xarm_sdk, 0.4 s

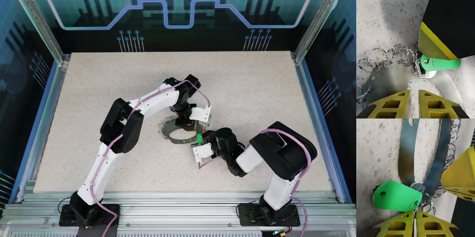R 306 -103 20, 72 43 -54, 47 27 84, 3. L 335 -56 35, -16 -35 -92, -97 25 8, 9. Camera -159 -2 953, 50 1 -86, 0 -100 -1
right.set_servo_cartesian([306.3, -103.4, 19.8, 123.0, -0.7, 120.7])
right.set_gripper_position(28)
left.set_servo_cartesian([335.4, -55.5, 34.9, 175.3, -22.5, -102.7])
left.set_gripper_position(79)

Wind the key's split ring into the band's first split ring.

right.set_servo_cartesian([306.6, -97.7, 21.6, 121.8, -1.7, 122.2])
right.set_gripper_position(0)
left.set_servo_cartesian([337.3, -60.2, 37.8, 176.8, -23.2, -102.0])
